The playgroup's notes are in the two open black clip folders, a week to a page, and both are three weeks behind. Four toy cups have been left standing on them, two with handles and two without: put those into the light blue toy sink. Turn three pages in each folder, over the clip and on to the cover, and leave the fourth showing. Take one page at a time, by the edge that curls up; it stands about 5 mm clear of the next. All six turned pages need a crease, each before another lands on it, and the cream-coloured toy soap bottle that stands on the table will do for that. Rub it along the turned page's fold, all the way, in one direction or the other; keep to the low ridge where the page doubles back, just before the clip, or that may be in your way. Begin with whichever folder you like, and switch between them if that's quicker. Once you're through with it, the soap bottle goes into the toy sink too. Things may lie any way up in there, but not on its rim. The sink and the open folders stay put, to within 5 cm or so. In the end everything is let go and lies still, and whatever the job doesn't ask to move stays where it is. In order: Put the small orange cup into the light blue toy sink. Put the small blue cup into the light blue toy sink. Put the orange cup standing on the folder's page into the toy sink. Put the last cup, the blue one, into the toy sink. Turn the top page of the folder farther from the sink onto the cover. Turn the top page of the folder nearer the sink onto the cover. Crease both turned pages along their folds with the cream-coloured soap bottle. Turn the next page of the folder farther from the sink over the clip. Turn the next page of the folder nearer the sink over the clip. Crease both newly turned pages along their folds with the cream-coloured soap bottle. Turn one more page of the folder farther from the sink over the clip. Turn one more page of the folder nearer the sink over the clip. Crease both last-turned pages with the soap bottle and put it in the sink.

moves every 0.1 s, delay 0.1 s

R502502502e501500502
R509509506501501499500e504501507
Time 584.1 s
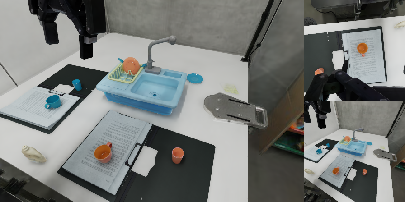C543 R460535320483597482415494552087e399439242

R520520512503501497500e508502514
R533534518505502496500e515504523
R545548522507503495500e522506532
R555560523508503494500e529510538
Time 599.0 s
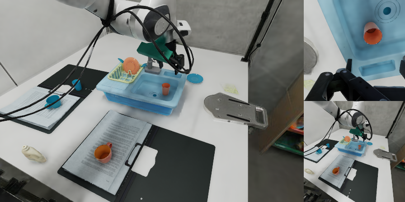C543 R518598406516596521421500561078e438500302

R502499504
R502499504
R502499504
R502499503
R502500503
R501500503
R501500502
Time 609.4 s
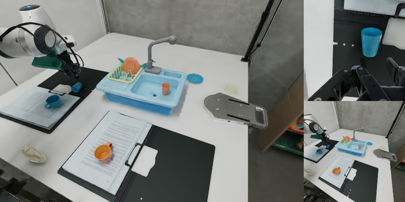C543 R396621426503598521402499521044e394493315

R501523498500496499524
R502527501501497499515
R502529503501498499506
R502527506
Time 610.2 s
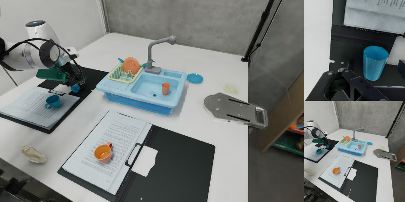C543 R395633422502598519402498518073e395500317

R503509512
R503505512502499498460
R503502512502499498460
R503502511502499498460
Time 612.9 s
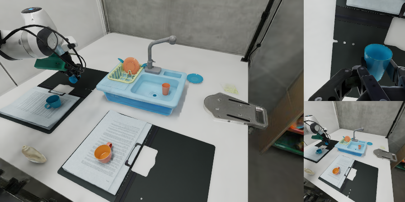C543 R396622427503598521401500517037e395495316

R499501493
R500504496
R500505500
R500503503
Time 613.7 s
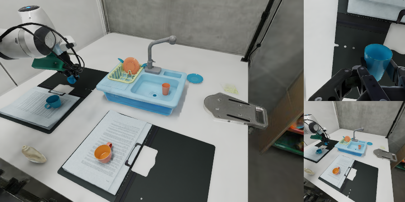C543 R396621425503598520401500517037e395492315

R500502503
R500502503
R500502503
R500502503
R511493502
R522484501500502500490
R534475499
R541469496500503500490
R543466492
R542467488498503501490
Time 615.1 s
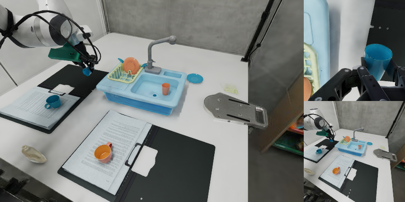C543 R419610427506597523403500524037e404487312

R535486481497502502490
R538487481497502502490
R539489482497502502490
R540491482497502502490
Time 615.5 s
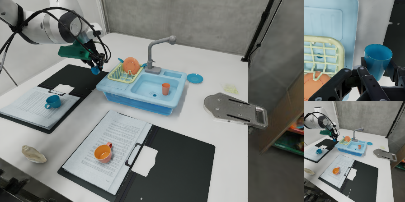C543 R432607425507597523404500527037e409486310

R540492484497502502490
R540492486497502502490
R526493490497501502490
R527494492498501502490
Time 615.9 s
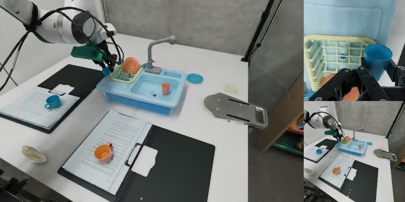C543 R448606421508597522405501530037e415486308

R529495494498501502490
R535496494498502503490
R528498496498501503490
R531500497498501502490
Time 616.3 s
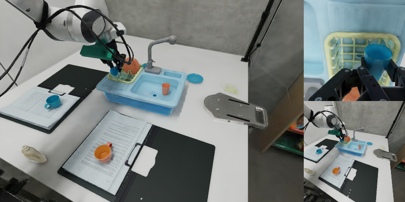C543 R457605420508597521405501532037e419486307

R532501498499501502490
R537501498499502502490
R528501499
R531501498
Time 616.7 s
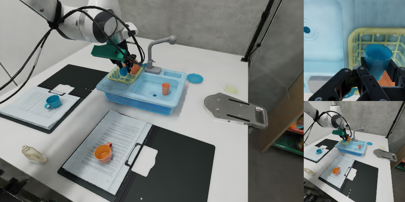C543 R468605418509597521406501534037e423489307

R533501499499501502490
R538501499499501503490
R528501500499501503490
R529501501
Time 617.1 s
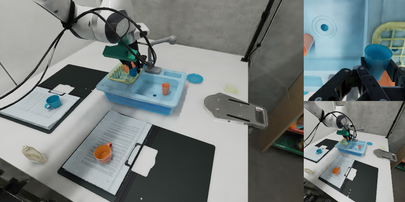C543 R480605416509597521407501537037e427492306

R529501501
R529501502
R529501502
R525507502
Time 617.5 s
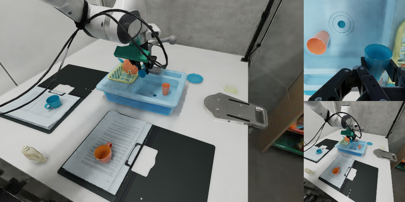C543 R490605415509598520407501537037e432497305

R521513503
R511521504
R504528506
R498532506
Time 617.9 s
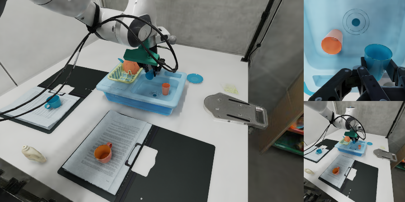C543 R498609414509598520407501538037e435504305

R496534507
R496533507
R497532507
R498527508
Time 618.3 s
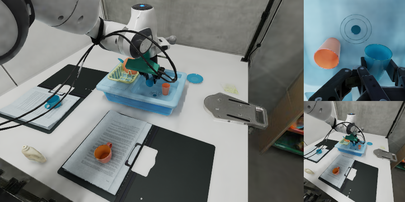C543 R498619414508598519407500538037e436512306

R498522509
R498513509
R498506509
R497500508501499500514
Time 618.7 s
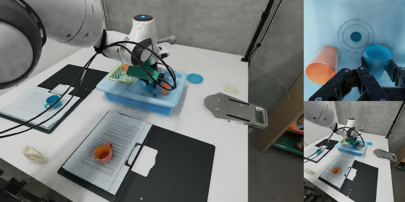C543 R498626414507598519407500538037e436518307

R497499507501499500510
R496499506501499500510
R495499506
R495500505
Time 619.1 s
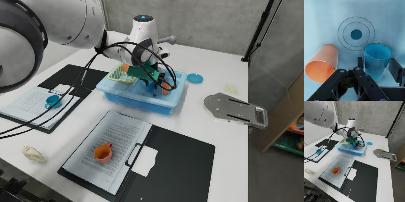C543 R498626415507598520407500538047e436520307

R497500503
hold
hold
R502500499
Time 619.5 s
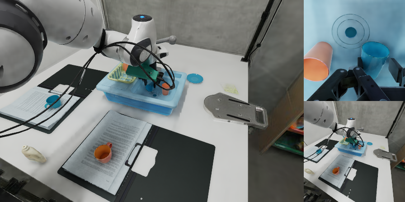C543 R496626416507598520407499537047e435520307

R502500499
hold
R500481500
R500463500
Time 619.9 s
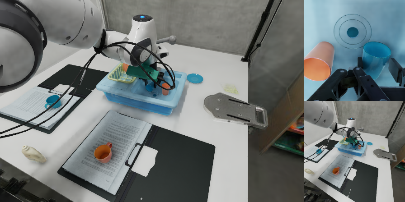C543 R497626416507598520407499537047e435519307

R499445499
R498433496
R494430490497500502540
R491431485496500503540
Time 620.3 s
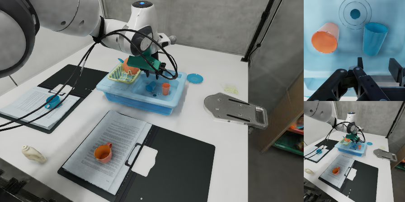C543 R500613420510597524407500537049e435514307

R489452482495500503537
R489473481495500503527
R489491481495500503518
R490500483496501502509
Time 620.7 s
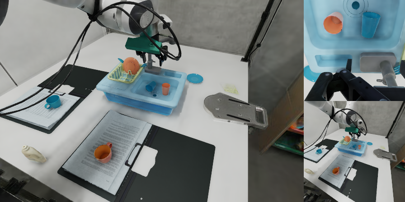C543 R499597420509597523407500536087e434503306

R491502484496501502500
R492499486497501502500
R493497488497501502500
R493500489498501502500
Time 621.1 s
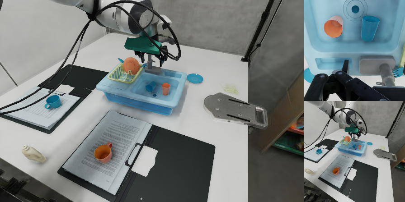C543 R499597418509597522407500536087e434502305

R493505490498501502500
R495508491
R497508495
R500505499
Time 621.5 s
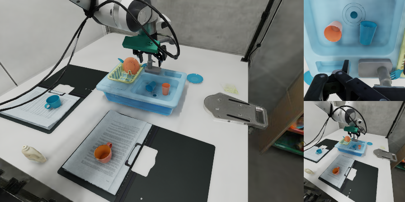C543 R497597416507598520407499537087e434498304

R502502502
R502500504
R502499504
R501499505
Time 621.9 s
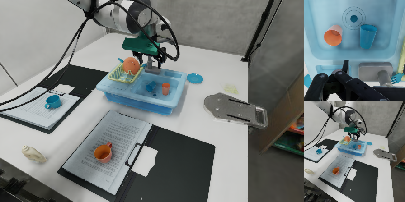C543 R497598415507598519407499537087e434498304

R501499504
R501500504
R500500503
R500500503
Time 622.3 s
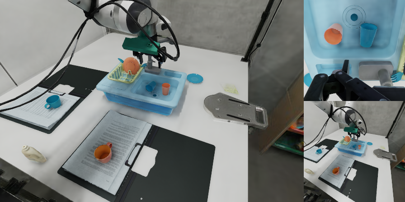C543 R497598415507598520407499537087e434498304

R501501502
R501501502
R502501502
R501501502
R501501501
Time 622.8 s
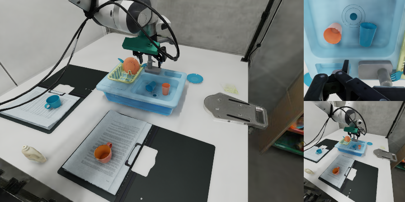C543 R497597415507598520407499537087e434498304

R501502501
R501502501
R500502501
R500502500
hold
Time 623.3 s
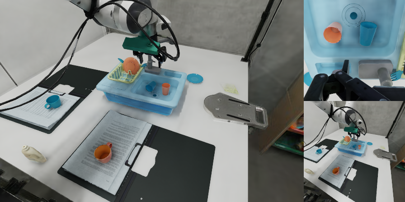C543 R497598416507598520407499537087e434498304

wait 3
R500500499e500499500
R498502495e499496499
R496504490498501500500e499491498
R494508483498502501500e498484496
R491511474497503501500e497476493
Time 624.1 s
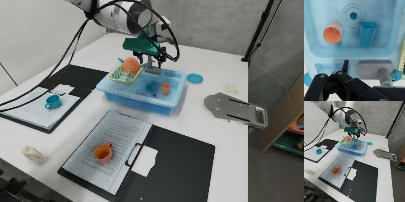C543 R497598416507598520407499537087e434499304

R488512464497505501500e495466490
R484511454497506501500e493456486
R480508443496507501500e490447483
R475506433495508501500e488440479
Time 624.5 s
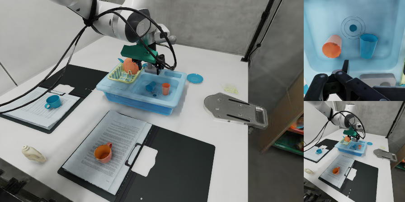C543 R495605410506598518408498540087e434495303

R471505423495509502500e486436475
R467504414495510502500e484434472
R464503406495511502500e482433469
R460502400495511502500e479434466
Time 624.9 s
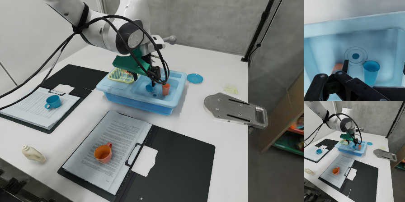C543 R489610394506599513412499547087e432485299

R456499396496512502500e478436463
R453497394496512502500e476438461
R451495393496512502500e475441460
R450493394497511502500e475445459
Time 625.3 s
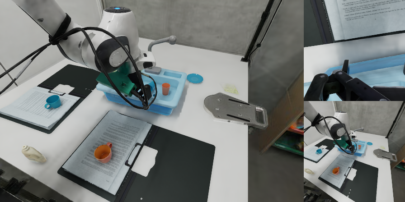C543 R480614370505600508417499555087e429472293

R450491398497511502500e475449459
R451489404498511502500e475453460
R453487412498510502500e476458462
R458486421499509501500e477463464
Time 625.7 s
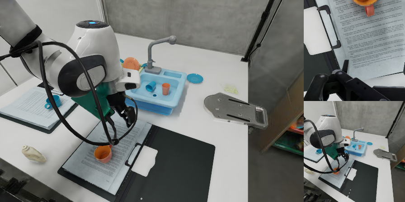C543 R468616346503600504422499562087e425462285

R463486432499508500500e479468467
R470486444500507500500e482473471
R478487458500505500500e485479476
R485488470500504499500e488483481
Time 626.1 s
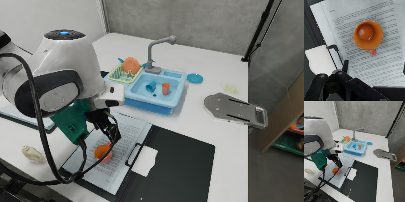C543 R459616330501600502426499567087e421456280

R491488479501503499500
R494490484
R495490486
R496491486
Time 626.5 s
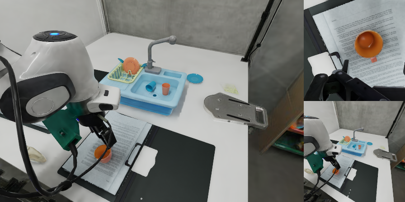C543 R457615327501600502427499568087e420455278

R496491486
R495492487
R496494489
R497496493
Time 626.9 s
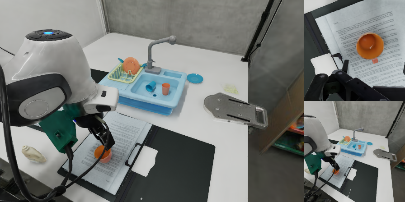C543 R456614325502600503427499569087e420453276

R499499497
hold
R501503501
R502503502
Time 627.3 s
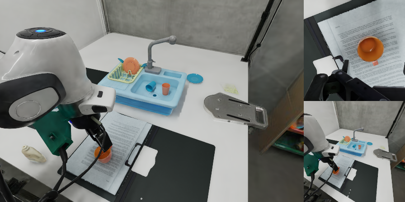C543 R456612323502600503428499569087e419452275

R502503502
R501503502
R501503502
R501503502
R501503502
R501503502
R501513501
R501523501
R500532500
R500537500
R501535501
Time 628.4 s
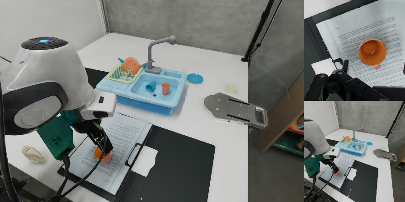C543 R455617323503600503428500569087e421455278

R501531503
R502525504
R502521504
R501519504
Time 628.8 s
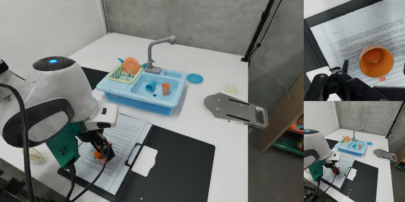C543 R456627322503600502427500569087e426462285

R501519504
R500514503
R500509503
R500504503500501501460
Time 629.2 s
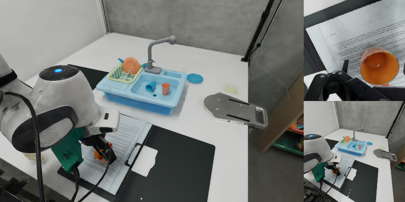C543 R456631322503600502427501569087e427466287

R500500504501501501460
R500499504501501501460
R499499502500501501460
R499499501500501501460
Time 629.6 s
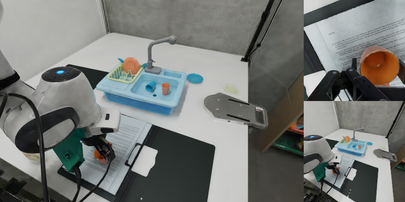C543 R456632323503600503427500569061e428467288

R498500500500500501460
R498500500500500501460
R498500500500500501460
R498500500
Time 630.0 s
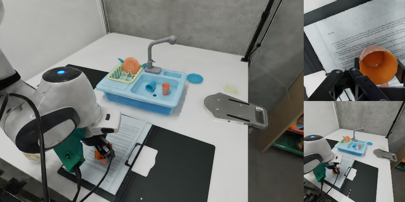C543 R456632323502600503428499569057e429467287

R498500500
R498500499
R498500499
R498489499
R498479499
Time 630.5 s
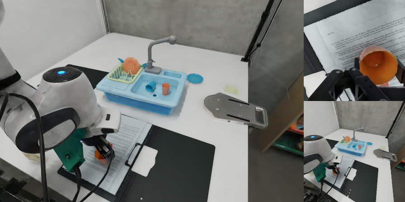C543 R456632323502600503428499569057e429466287

R499459499
R502442498
R501448495
R499460492
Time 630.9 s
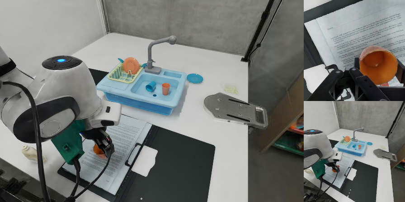C543 R456625325501600503428499569057e426462284

R497476489
R497488489
R498494490
R499496492
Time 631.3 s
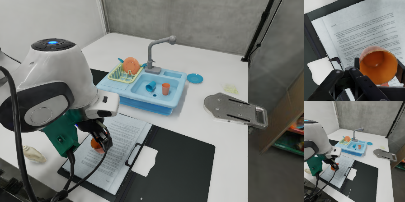C543 R456618325501600503428498569057e422456278

R500495494
R502495496
R502495498
R501497500
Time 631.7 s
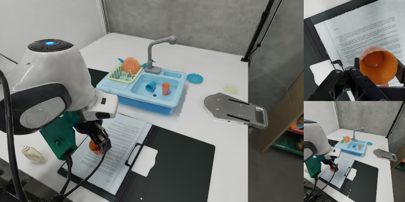C543 R456617323501600503428499569057e422455277

hold
R500501502
R500502502
R501502501
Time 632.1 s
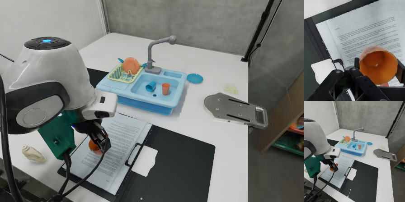C543 R456616323501600503427499569057e421454277

R501502501
R501502501
R501502501
R500502500
R500502500
R505496512499499500490
R510489524499498500490
R515482536499497500490
R518478542499496500490
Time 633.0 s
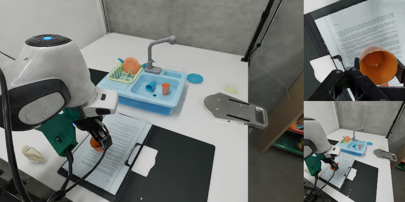C543 R457615326502600504427499568057e421454277

R515482532499497501490
R516482531498496501490
R516483532498495501490
R513485529498495501490
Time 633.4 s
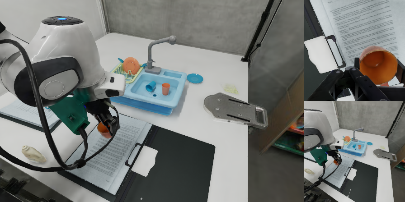C543 R461610336503600504425499566057e420454278

R515486534498495501490
R516488538498494501490
R516491537498494501490
R518494541498493501490
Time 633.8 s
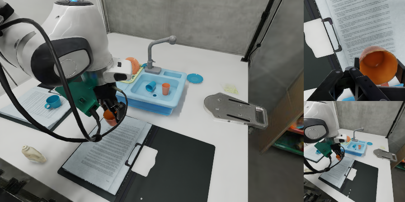C543 R465605345503600505423499563057e420455279

R520497543497492501490
R521499544497492501490
R522502547497492501490
R523504548497491501490
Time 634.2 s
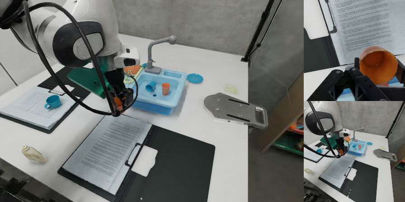C543 R470602357502600505419499559057e421458282

R524506550497491501490
R520506539497493500490
R521507539498493500490
R522507540498492500490
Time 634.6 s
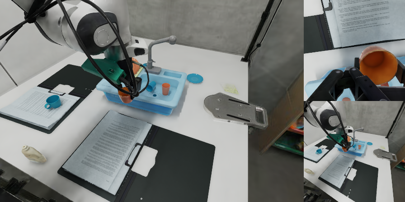C543 R475601369502600505415499553057e424464287

R523506545497491501490
R520505538497493501490
R522506540498494500490
R523506542498494500490
